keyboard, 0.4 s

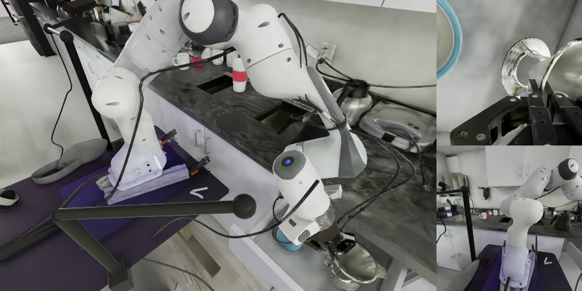R 317 599 228, 50 84 -21, 78 -54 -30, 8. Camera 549, 0 67 75, 100 0 0

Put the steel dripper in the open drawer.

> d2 f17 s2 x7
